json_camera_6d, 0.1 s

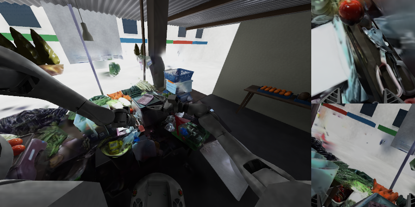R -31 -16 662, -88 -18 44, 39 -80 46, 104. L -208 165 734, -11 29 95, 99 -7 14, 50. Base. Camera 722, 0 -83 -55
{"right": {"position": [-0.031, -0.016, 0.662], "rotation": [-0.263, -0.575, -0.774, 0.394, -0.797, 0.458], "gripper": 0.104}, "left": {"position": [-0.208, 0.165, 0.734], "rotation": [-0.104, -0.954, 0.281, 0.988, -0.068, 0.135], "gripper": 0.050}, "base": [0.000, 0.000, 0.000]}

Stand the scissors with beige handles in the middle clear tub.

{"right": {"position": [-0.031, -0.016, 0.662], "rotation": [-0.263, -0.574, -0.775, 0.393, -0.798, 0.458], "gripper": 0.105}, "left": {"position": [-0.203, 0.162, 0.736], "rotation": [-0.107, -0.956, 0.272, 0.988, -0.072, 0.135], "gripper": 0.050}, "base": [0.000, 0.000, 0.000]}
